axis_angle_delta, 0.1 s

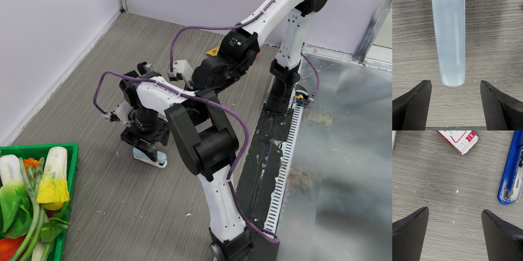R 226 -36 126, 64 10 -76, 20 -98 4, 60. L 290 97 69, 13 2 -99, -8 -100 -3, 53. Camera 4 561 868, 20 -57 -80, -94 -34 0

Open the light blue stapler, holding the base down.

right position: -1.4 6.6 -0.6; rotation: 0.22 -0.97 -0.13 23.6; gripper: 6.0
left position: 2.2 0.5 0.8; rotation: -0.22 -0.93 0.28 5.7; gripper: 5.3
